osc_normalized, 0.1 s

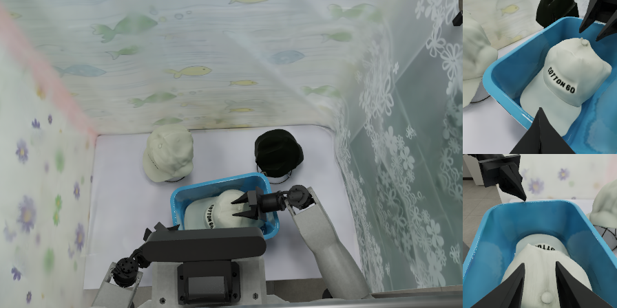R 344 -62 211, -4 93 -38, 100 5 0, 35. L 293 126 200, 65 -61 -45, -69 -73 0, 0. Camera 70 -33 1408, 36 -2 -93, -4 -100 0

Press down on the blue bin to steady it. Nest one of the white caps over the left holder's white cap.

[-0.001, 0.004, -0.011, 0.000, 0.000, 0.000, 0.20, -0.005, -0.006, -0.015, -0.001, 0.004, -0.005, 1.00]
